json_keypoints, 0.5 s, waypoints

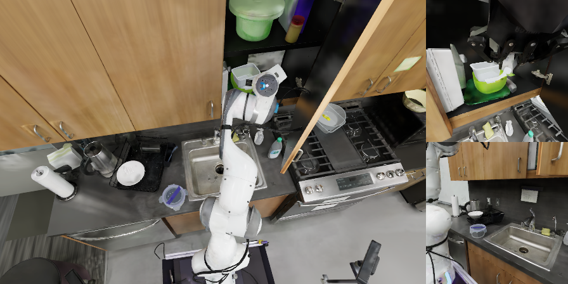R 645 -295 865, 70 -26 -67, -35 -94 0, 35. Camera -89 51 1576, 54 -9 -84, -17 -99 0
{"arm": {"points": [560.9, -263.3, 944.7, 654.4, -268.8, 864.8, 635.0, -320.5, 864.7]}}

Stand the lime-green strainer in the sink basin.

{"arm": {"points": [643.6, -301.2, 883.5, 735.5, -315.4, 802.9, 704.0, -359.0, 793.1]}}
